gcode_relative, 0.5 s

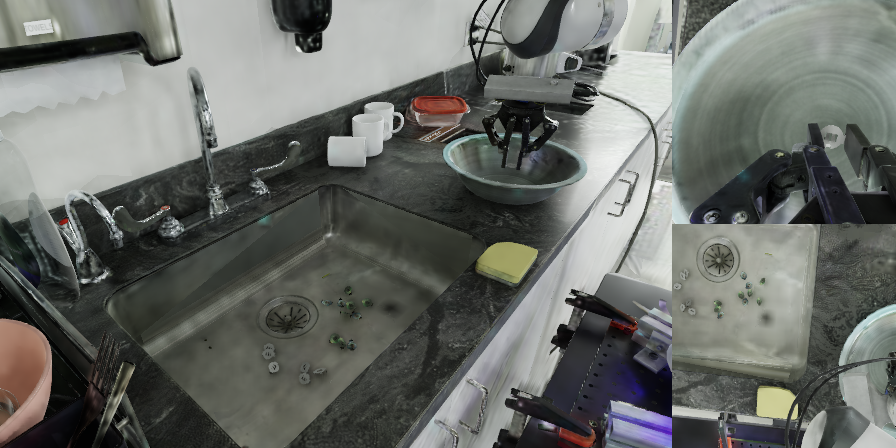R 371 -254 223, 0 0 -100, 99 14 0, 21. Camera 193 590 572, 50 -69 -52, -82 -57 -3

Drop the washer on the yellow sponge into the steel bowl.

G91 G1 X2.5 Y-7.8 Z-16.6 A0.0 B0.3 C-0.9 S0.0
